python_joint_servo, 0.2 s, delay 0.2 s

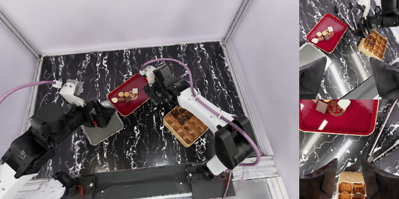R joints 27 97 71 -29 -8 -9, 356 -96 128, 45 39 -80, 64 -76 -1, 49. L joints -41 55 67 -35 -3 -26, 234 105 330, 74 -54 -40, -41 -83 37, 87. Camera -19 -45 915, 41 -3 -91, -9 -100 -1
right.servo_j([0.480, 1.692, 1.243, -0.501, -0.137, -0.165])
right.gripper.move(0.049)
left.servo_j([-0.707, 0.964, 1.164, -0.617, -0.058, -0.450])
left.gripper.move(0.087)

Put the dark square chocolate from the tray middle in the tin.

right.servo_j([0.664, 2.134, 1.801, -0.689, -0.045, -0.075])
right.gripper.move(0.050)
